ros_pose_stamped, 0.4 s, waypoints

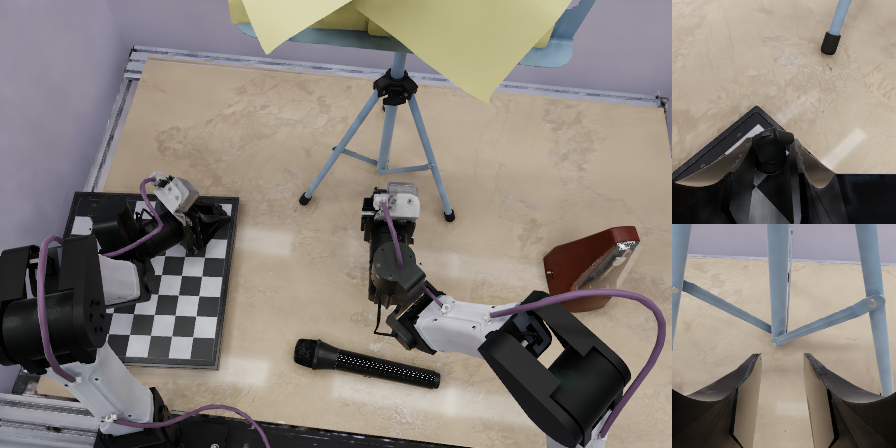R 415 -9 127, 100 6 -2, 6 -100 1, 32. L 384 284 47, 73 -65 -22, -66 -75 5, 24. Camera 0 32 918, 40 4 -91, 11 -99 0
right_pose: {position: {x: 0.4154, y: -0.0093, z: 0.1269}, orientation: {x: -0.713, y: -0.026, z: -0.701, w: 0.015}}
right_gripper: {position: 0.0317}
left_pose: {position: {x: 0.3837, y: 0.2842, z: 0.0475}, orientation: {x: 0.738, y: -0.259, z: 0.576, w: 0.238}}
left_gripper: {position: 0.0237}

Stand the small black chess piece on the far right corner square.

right_pose: {position: {x: 0.4155, y: -0.0093, z: 0.1270}, orientation: {x: -0.713, y: -0.026, z: -0.701, w: 0.015}}
right_gripper: {position: 0.0322}
left_pose: {position: {x: 0.3926, y: 0.2889, z: 0.0451}, orientation: {x: 0.733, y: -0.263, z: 0.587, w: 0.220}}
left_gripper: {position: 0.0166}
